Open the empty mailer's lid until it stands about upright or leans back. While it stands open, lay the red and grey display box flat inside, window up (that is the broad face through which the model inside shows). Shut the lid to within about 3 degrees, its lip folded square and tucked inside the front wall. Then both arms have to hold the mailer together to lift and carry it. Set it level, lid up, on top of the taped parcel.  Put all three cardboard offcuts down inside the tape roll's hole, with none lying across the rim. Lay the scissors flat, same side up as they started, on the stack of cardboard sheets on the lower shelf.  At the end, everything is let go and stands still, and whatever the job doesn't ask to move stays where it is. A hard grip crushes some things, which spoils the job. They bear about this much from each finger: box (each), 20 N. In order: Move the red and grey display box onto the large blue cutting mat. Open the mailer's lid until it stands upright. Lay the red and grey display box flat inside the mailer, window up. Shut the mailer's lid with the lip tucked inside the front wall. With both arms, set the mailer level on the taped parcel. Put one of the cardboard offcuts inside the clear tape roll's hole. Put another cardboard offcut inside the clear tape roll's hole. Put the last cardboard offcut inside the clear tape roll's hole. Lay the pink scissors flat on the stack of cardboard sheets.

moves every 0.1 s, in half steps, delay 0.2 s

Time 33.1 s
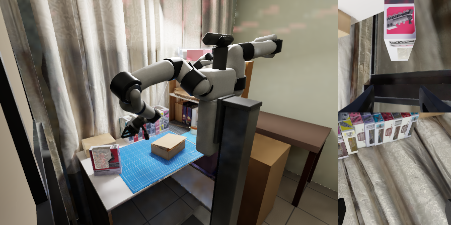C520 R523538527430568523439461431089e636491486 L433608454424564494508500400040e464525384

hold
R498516500494502503500e499502506
R496562496478504506500e492508521
R499628484459508510500e485516537
R506674461445512513500e480526550
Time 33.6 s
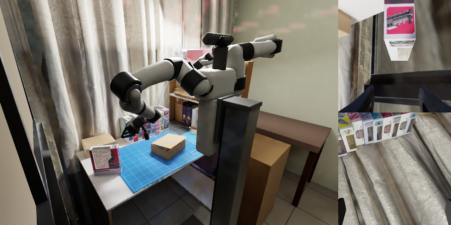C520 R523541528428566521440456434089e636492489 L433608454424564494508500400040e464525384

R518688434439516516500e481536554
R529676405439518516500e482542550
R536644392447518515500e488542541
R535600400461514512500e491534529
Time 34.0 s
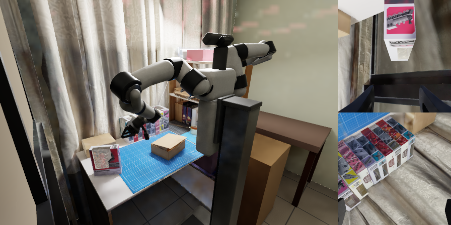C520 R526576517422562505441428464089e633497496 L433608454424564494508500400040e464525384

R526556429474508506500e495522516
R509520469488504503500e497510506
R499504494
R500502496
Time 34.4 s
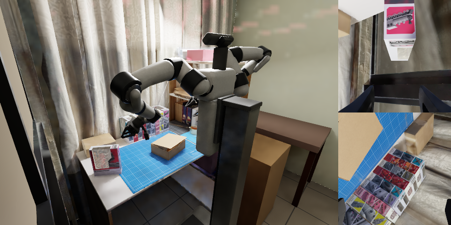C520 R531590504419558499443420482089e632502501 L433608454424564494508500400040e464525384

hold
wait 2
R502508504502500498500e498502504
R505526512504502498500e493512517
R510552523508502495500e487528531
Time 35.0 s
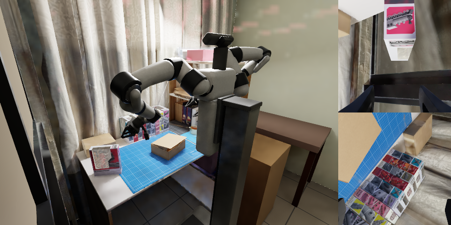C520 R531590503418558499443419483089e631504503 L433608454424564494508500400040e464525384

R513578529511504493500e482546546
R513592529513504493500e480564550
R512604521514506495500e478580550
R513614513514508497500e480598544
